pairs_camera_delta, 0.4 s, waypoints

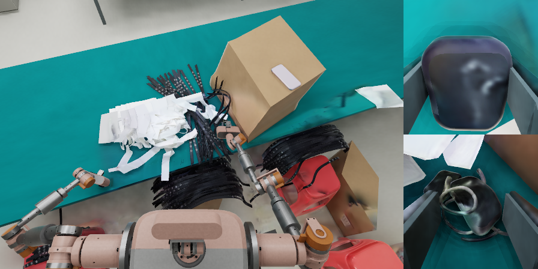R 164 -68 1622, -1 -46 89, 100 2 3, 42. L -578 280 1431, 3 34 94, 96 24 -12, 48. Camera 1419, 2 -47 -88

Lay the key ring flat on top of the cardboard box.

R: position x=+3 y=+27 z=-26 rotation rx=-0.3 ry=-0.1 rz=-0.4 grip=-11 | L: position x=+0 y=+0 z=+0 rotation rx=+0.0 ry=+0.1 rz=+0.0 grip=-45
